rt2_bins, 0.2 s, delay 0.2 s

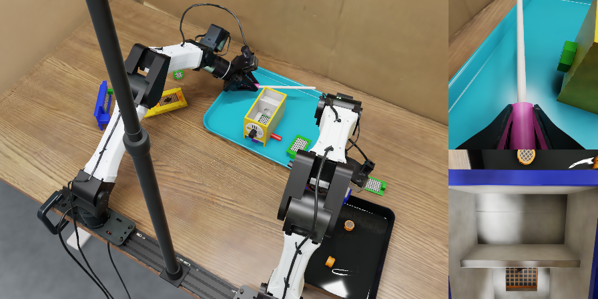R 322 -207 130, -7 -6 -100, -100 -4 7, 70. L 581 114 51, 33 -78 -53, -92 -39 0, 18. Camera -259 -285 1067, 48 29 -83, 51 -86 -1

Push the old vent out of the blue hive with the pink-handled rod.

0 129 126 128 130 126 127 174 128 128 120 127 130 128 255
